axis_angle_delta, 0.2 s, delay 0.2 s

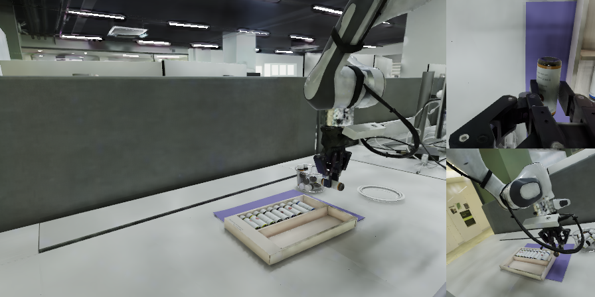R 563 -168 81, -2 1 -100, 9 100 1, 23. Camera 150 499 354, 80 -55 -22, -57 -82 -2

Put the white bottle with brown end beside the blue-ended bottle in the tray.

position: 1.9 6.6 -2.6; rotation: -0.93 -0.21 -0.32 3.2; gripper: 0.0
